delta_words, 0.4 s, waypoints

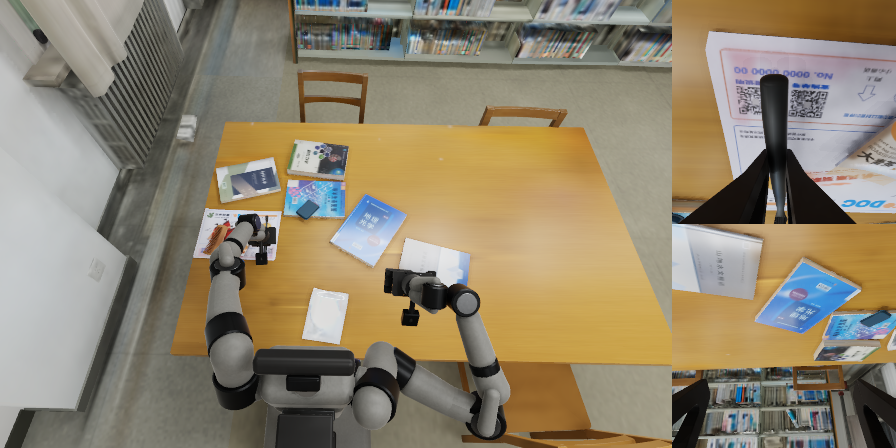R 217 941 396, 1 82 57, -100 -2 5, 89. L -254 1249 673, -2 97 25, -100 -1 -6, 11. Camera 1287, 2 85 52, 100 -2 0

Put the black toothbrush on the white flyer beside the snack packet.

L down 12 near 2 tipnear 1 cw 1 close 5
